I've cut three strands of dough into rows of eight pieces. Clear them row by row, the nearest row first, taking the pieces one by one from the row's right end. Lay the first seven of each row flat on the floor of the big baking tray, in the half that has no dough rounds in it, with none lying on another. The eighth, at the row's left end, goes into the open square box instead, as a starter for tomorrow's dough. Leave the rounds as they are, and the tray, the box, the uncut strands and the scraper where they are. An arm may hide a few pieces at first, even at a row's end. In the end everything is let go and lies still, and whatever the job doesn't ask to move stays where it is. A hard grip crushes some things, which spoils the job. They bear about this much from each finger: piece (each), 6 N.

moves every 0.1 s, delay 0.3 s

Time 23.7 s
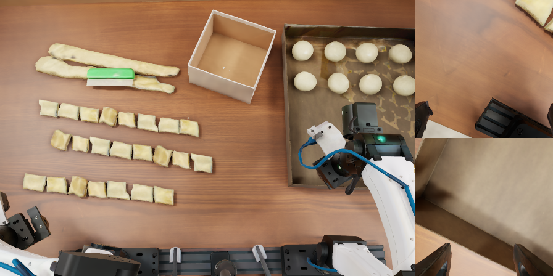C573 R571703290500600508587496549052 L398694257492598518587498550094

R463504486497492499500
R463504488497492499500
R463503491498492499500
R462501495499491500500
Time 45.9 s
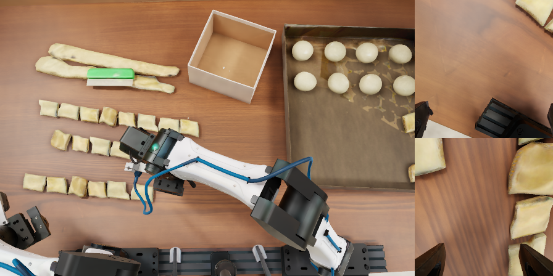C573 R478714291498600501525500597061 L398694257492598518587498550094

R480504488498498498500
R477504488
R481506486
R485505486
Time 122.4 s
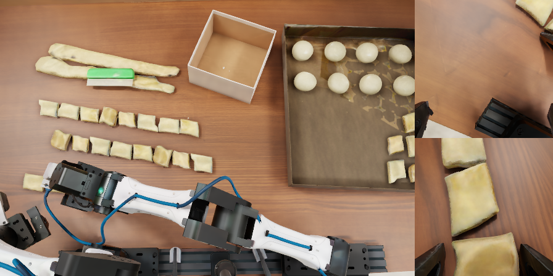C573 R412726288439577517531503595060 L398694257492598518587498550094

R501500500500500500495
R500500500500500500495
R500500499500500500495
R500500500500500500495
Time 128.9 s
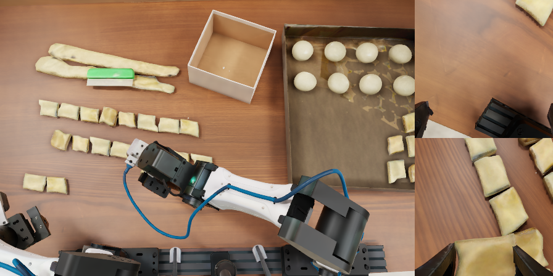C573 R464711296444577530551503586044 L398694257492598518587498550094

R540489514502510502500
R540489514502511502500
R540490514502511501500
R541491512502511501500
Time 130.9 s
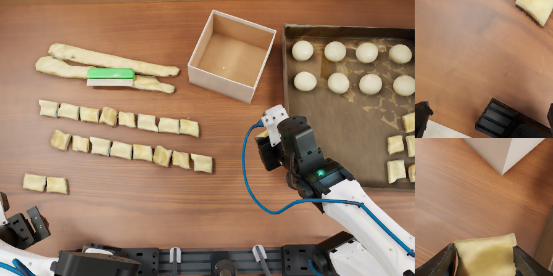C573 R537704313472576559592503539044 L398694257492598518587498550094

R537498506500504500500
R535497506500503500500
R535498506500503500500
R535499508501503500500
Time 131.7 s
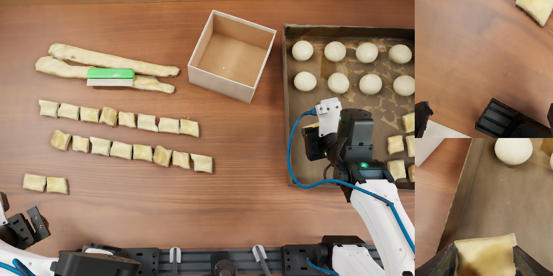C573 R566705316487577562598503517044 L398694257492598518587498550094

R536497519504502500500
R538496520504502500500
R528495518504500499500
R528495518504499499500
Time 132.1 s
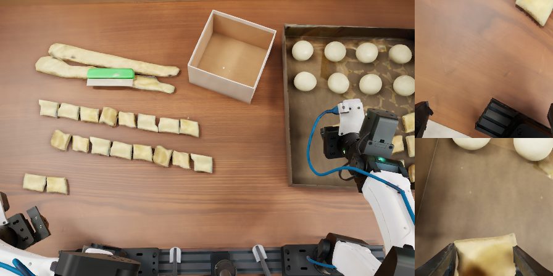C573 R580709317492579561600504508044 L398694257492598518587498550094

R532495519505500499500
R540497521505501499500
R541498520504501499500
R540499520504501499500
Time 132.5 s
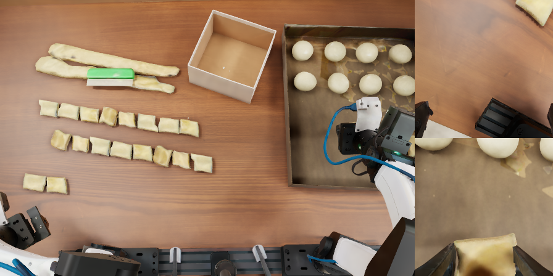C573 R591711319496579561600504501044 L398694257492598518587498550094

R541498520504500499500
R541499520504500499500
R542499519504499498500
R539500519504498498500
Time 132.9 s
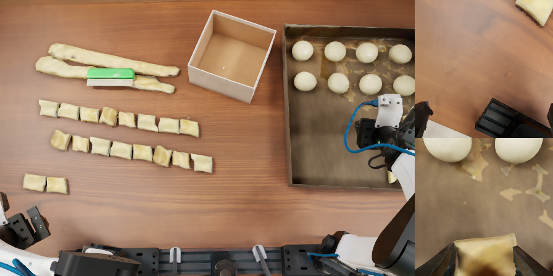C573 R606714322500579561600504494044 L398694257492598518587498550094

R538501518504497498500
R532501519505496498500
R528500520505496497500
R513507512503495499500
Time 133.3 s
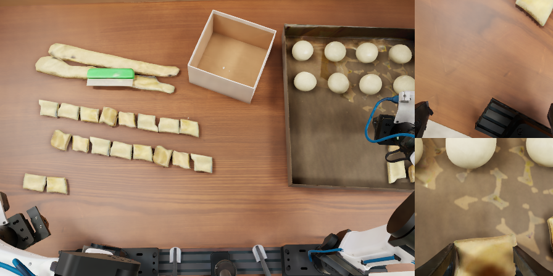C573 R617717325502579561599504490044 L398694257492598518587498550094

R502513504502496501500
R495517498500496502500
R493516496500497503500
R493518496499497503500
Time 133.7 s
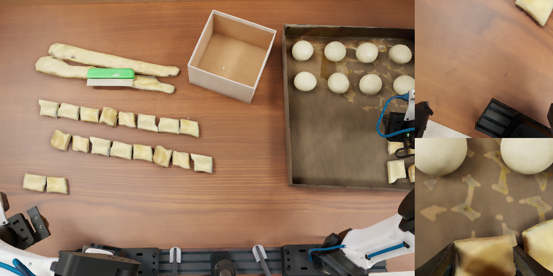C573 R624720327503579562600503491044 L398694257492598518587498550094

R495518499500497502500
R497516500500497502500
R496514499500497502500
R499505503502497501500
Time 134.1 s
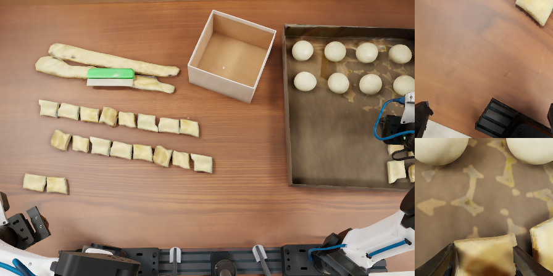C573 R623723327502579561600504492044 L398694257492598518587498550094

R503499508503497499500
R502499507502497499500
R502499507502497499500
R502499507502497500500
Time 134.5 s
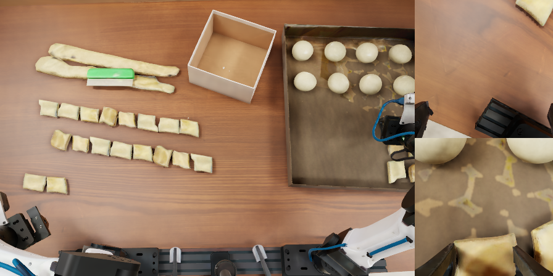C573 R624724327502578562600504492044 L398694257492598518587498550094

R502499507502497500500
R502499507502497500500
R502499507502497500500
R502499506502498500500
R501499504
R501499503
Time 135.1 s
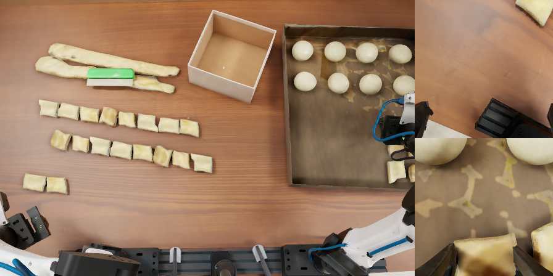C573 R624724328502578562600504493044 L398694257492598518587498550094

R501499502
hold
hold
hold
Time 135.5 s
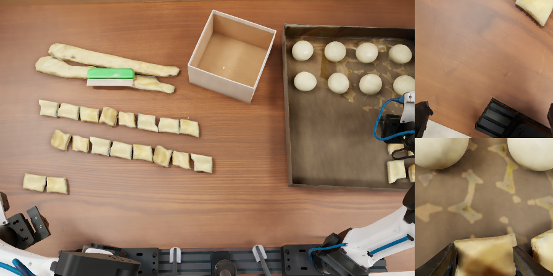C573 R624724329501577563600504494044 L398694257492598518587498550094

R501499500500500499509
R501499500500500499509
R501493501501500499505
R502488501502500498500
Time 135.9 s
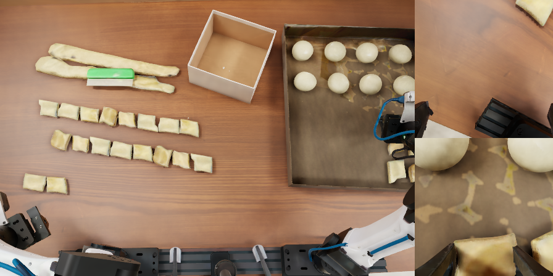C573 R624724329501577564600504494046 L398694257492598518587498550094

R502479501503500497500 L500505507500499500500
R501470501504500496500 L501509514500497500500
R502461501506501495500 L502516522502490501500
R502458501506501494500 L505522524503482500500
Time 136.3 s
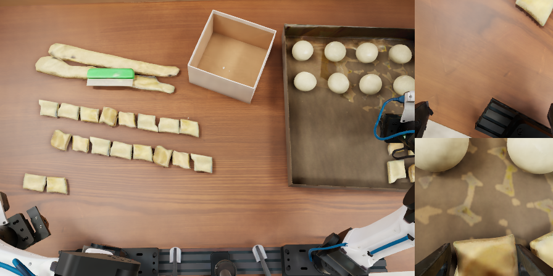C573 R624724329501577564600504495052 L398694257491598518587499550094

R500464499503498497500 L506520520504475500468
R500471498500495500500 L505516515505471502468
R501478499500491501500 L503512512505469503485
R502481500500488500500 L503512510504468504500
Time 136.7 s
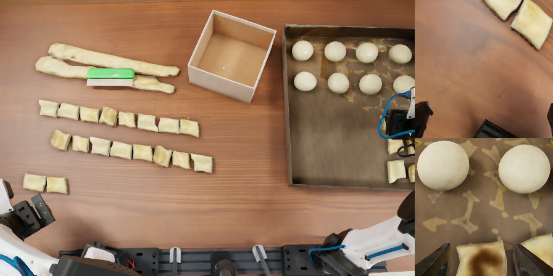C573 R625715330503574567600500495052 L397699265487597521584500555086

R500486500500488500500 L502512508504467504500
R499492500499488501500 L502512506503466505500
R498499499499491501500 L500512505503466505500
R498501499499494500500 L499512505502466506500
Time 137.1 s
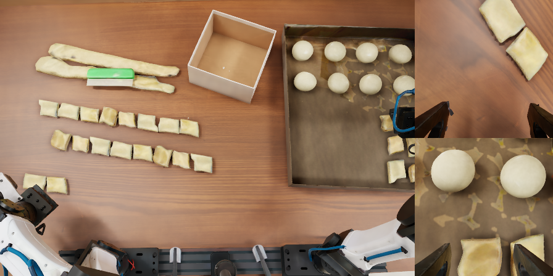C573 R625709329497576565600502502052 L398702272477595523568499574063

R497501499499497500500 L498513506502466507500
R497501498 L498515507501465508500
R497501498 L498518508500469507500
R497502498 L497517507499473507500
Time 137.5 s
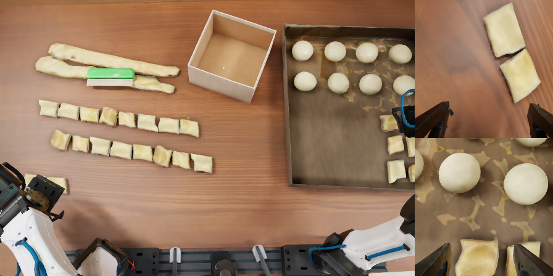C573 R626708330491576565599502511052 L399705277466592519546498589063

R498501499 L496513503499479506500
L495510502499485505500
L495507504499489505500
L496506505499493504500
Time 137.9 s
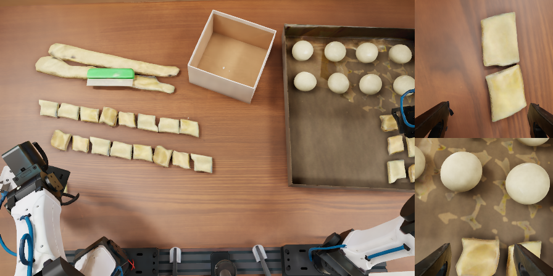C573 R625708329491576564599503511052 L399711283458590511524500597063

L496504506499495504500
L495501506500496504500
L495501507500497504500
L494500508500497504500
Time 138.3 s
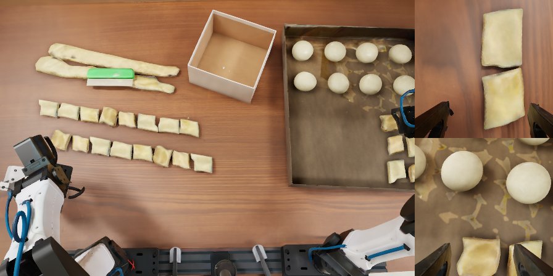C573 R625708329490576564599503512052 L400714284456590506515501599063

L494500509500498504500
L494498508500498504500
L493495507500498504500
L493494506501498504500
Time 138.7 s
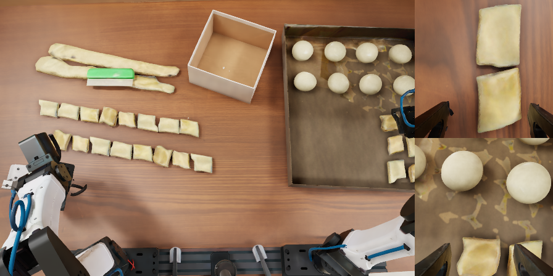C573 R625708329490577564599503512052 L400716286456590505514501599063

L493493506501498504500
L493494505500499504500
L493494505500499504500
L494495503500499504500
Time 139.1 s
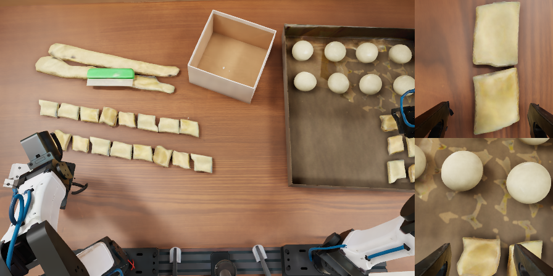C573 R625708329490577564599503512052 L400717286456590504513501599063

L496497502
L498498501
hold
hold
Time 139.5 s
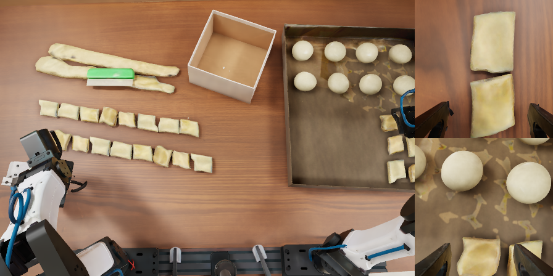C573 R625708329490577564599503512052 L399716287454589504512502599063

hold
hold
L502511498499501498500
L503521496497501498500
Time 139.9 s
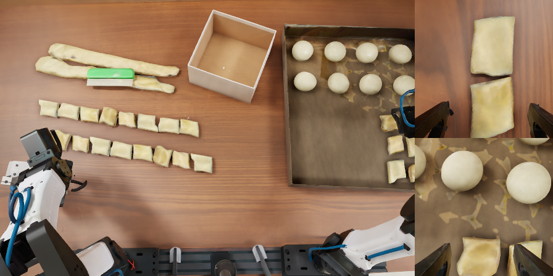C573 R625708329490577564599503512052 L398715287452588504512502599063

L504525494496501497500
L506526490495501497500
L508522488496501497495
L508519486496501497495
L506511490497501498495
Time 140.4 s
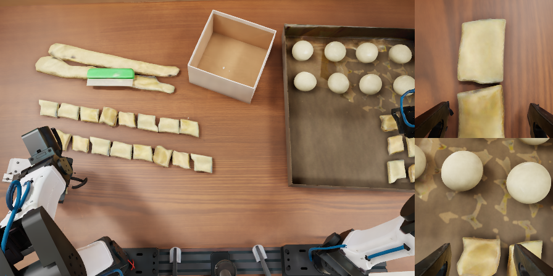C573 R625708329490577564599503512052 L397719290452587505512500599063

L504505494498501498495
L504504494498501498495
L504504494498501498495
L504504494498501498495
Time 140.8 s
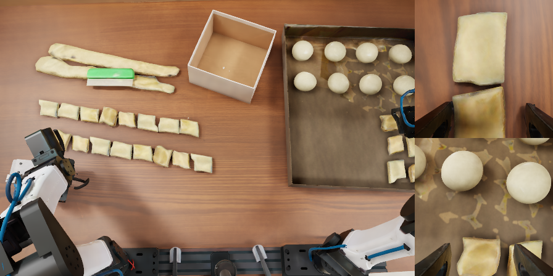C573 R625708329490577564599503512052 L397721290452587505512500599056

L504504494498501498495
L504504494498501498495
L504504495499501498495
L503504495499501499495
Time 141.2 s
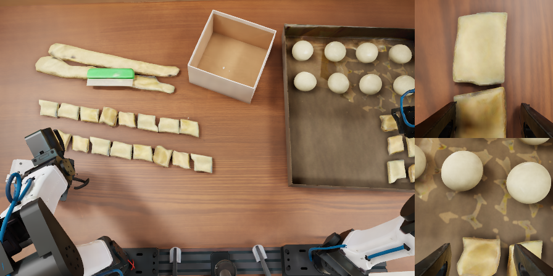C573 R625708329490577564599503512052 L397721290452587505512500599049

L503504496499501499495
L502502498500500499495
L502501498500500499495
L502501499
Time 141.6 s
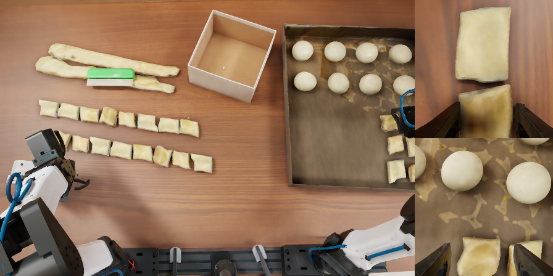C573 R625708329490577564599503512052 L397722289452588505512501599041

L502501499
L501501499
L501501499
L502494500501501500500
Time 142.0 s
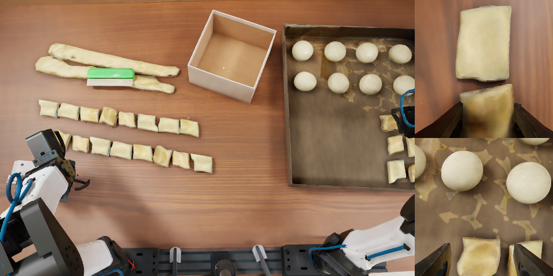C573 R625708329490577564599503512052 L398722289452588505512501599037

L503487501503501501500
L501476503506501503500
L497467505509500506500
L496474506507500506500
L496485505504500504500
L498495502
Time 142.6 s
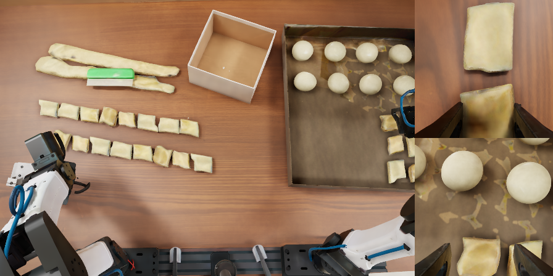C573 R625708329490577564599503512052 L399718288453588508513498599037

L498496502
L498495502
L497495503
L497495503
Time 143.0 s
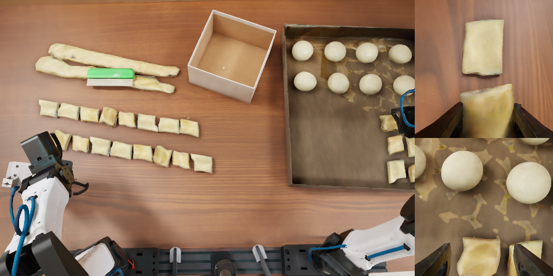C573 R625708329490577564599503512052 L399714289451586512513494599037

L497495503
L497495503
L496495503
L496496502
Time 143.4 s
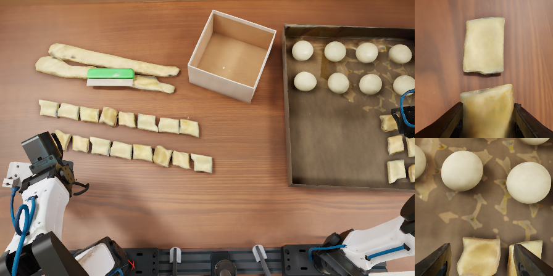C573 R625708329490577564599503512052 L399714288451586511514495599037

L497496502
L497496503
L498497503
L498497503
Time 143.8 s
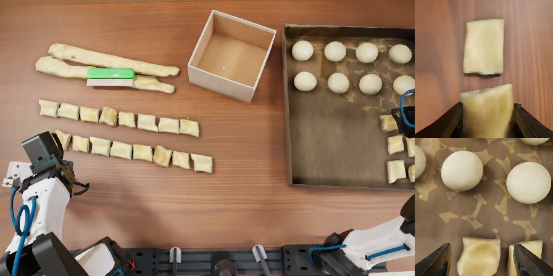C573 R625708329490577564599503512052 L399714288450586511514495599037

L499498502
L499499501
L506499502500502500500
L513498502500504500500
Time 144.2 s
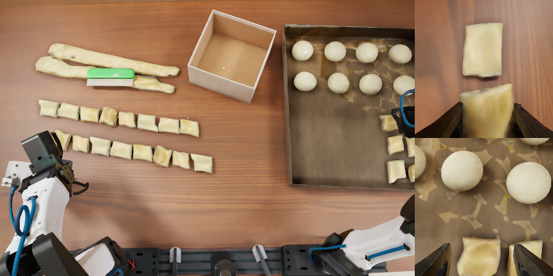C573 R625708329490577564599503512052 L398714289450586512513495599037

L522497503500508500500
L527498502500510500500
L535501500499514499500
L540504496497516498500
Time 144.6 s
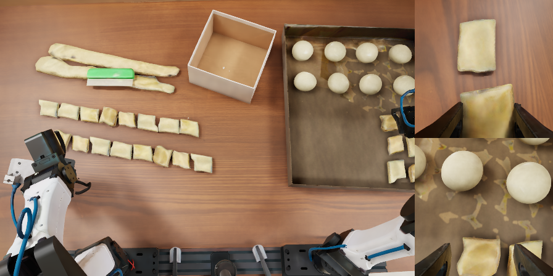C573 R625708329490577564599503512052 L401712290450585514518494598037

L544507493496518498500
L544508494496518498500
L543508494496518499500
L542509494496518499500
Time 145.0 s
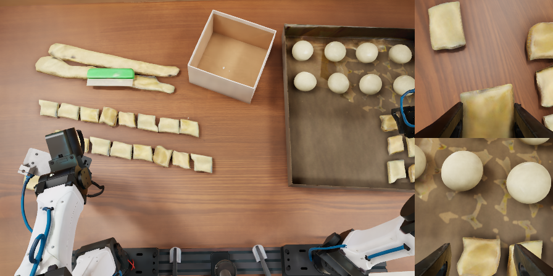C573 R625708329490577564599503512052 L412708294452584525536493593037

L541508493496518499500
L541508493496518499500
L540508493496517500500
L539507495496517500500
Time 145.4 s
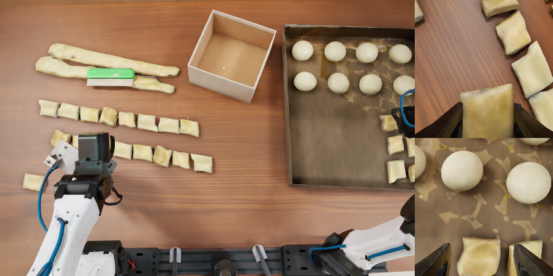C573 R625708329490577564599503512052 L427706296460585535558493581037

L538505496497517500500
L538503499497517500500
L539501501498518501500
L540499503498518501500
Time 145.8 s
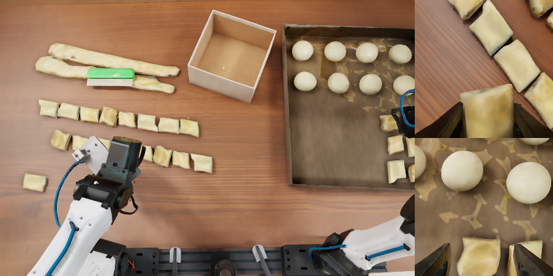C573 R625708329490577564599503512052 L442706295470585542576495565037

L541498503498518500500
L541498504498518501500
L541499504498520501500
L542500504498521501500
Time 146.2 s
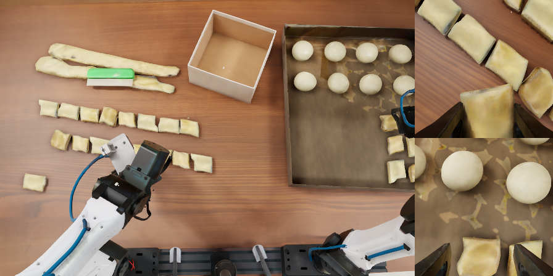C573 R625708329490577564599503512052 L458705296481586548590496544037

L543500504497522500500
L545500503497522500500
L546500502497523500500
L547501502497523501500
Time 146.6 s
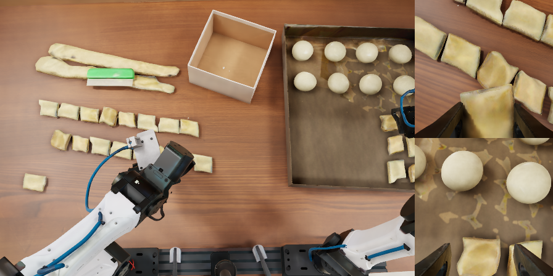C573 R625708329490577564599503512052 L470704297489585551596497526037

L546501502496524501500
L547501502496524501500
L547501501496525501500
L548502500497525501500
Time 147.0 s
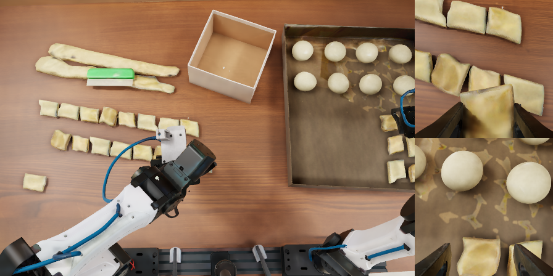C573 R625708329490577564599503512052 L484702299500585552600497504037

L547502500497525501500
L547503500497525501500
L548502500497525501500
L548503499496526501500
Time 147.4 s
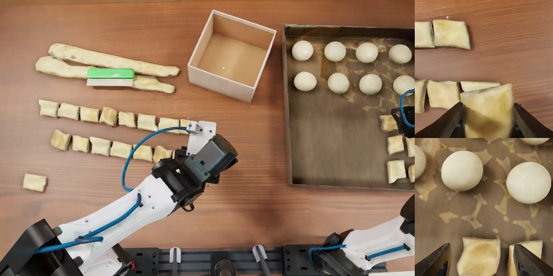C573 R625708329490577564599503512052 L498700300511586550598498480037

L548503499496526501500
L548503499497526501500
L548503498497527501500
L548503497497527501500
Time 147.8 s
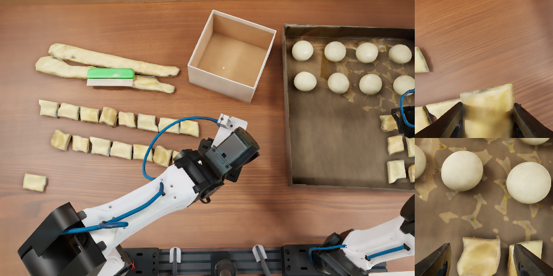C573 R625708329490577564599503512052 L512698302522586546591499458037

L548504497496527501500
L547505495496527502500
L547507495496527502500
L547508494496527501500
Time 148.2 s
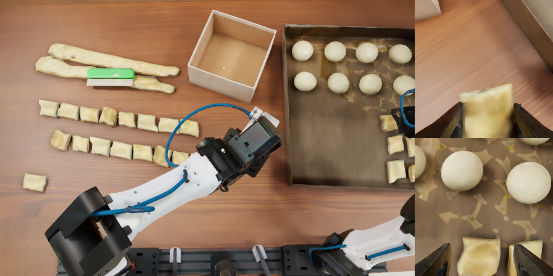C573 R625708329490577564599503512052 L527696304531586540578500438037

L548508494496528501500
L547509494496528501500
L548510494497528501500
L547511494497528501500
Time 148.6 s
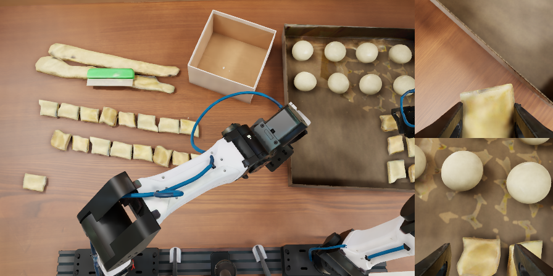C573 R625708329490577564599503512052 L541695306538587531561501421037

L547513494496528501500
L547515494496527500500
L544524494496526500500
L541532492496525500500
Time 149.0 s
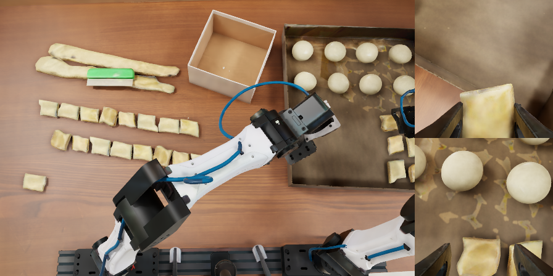C573 R625708329490577564599503512052 L555694307543588521540502408037

L536538491496522500500
L530538490496518500500
L523532490496514500500
L519527490495511500500
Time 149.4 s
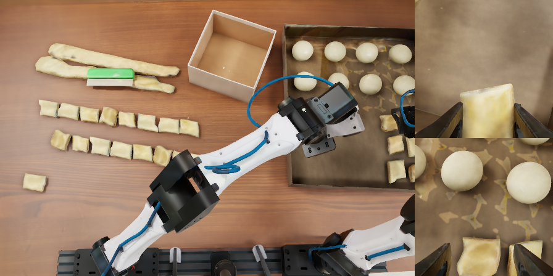C573 R625708329490577564599503512052 L568698308546588511519503402037

L516523491495508499500
L514523491495507499500
L511524490495506500500
L508522490494505500500
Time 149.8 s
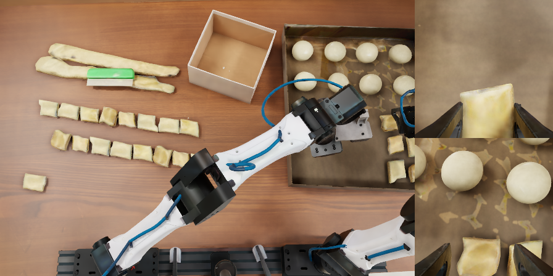C573 R625708329490577564599503512052 L575705308546589506507503400037

L506522489494504501500
L506522490494503501500
L507523490495503500500
L506525490494503500500
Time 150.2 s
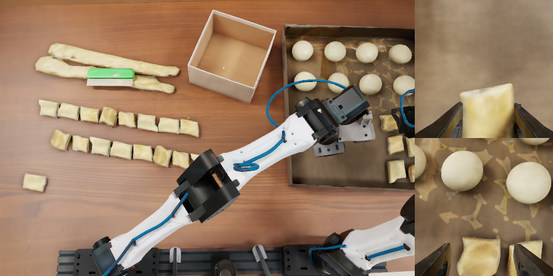C573 R625708329490577564599503512052 L578707309547588505505504400037

L505524490494503501500
L503524490494503501500
L503522490494503501500
L502518490494503501500
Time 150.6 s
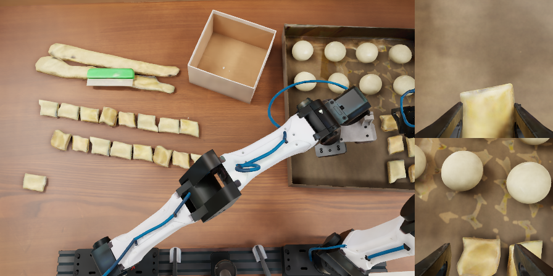C573 R625708329490577564599503512052 L579708309547588505504504400037

L503518490495503501500
L502518490495503501500
L501516491495502501500
L501510493496502500500
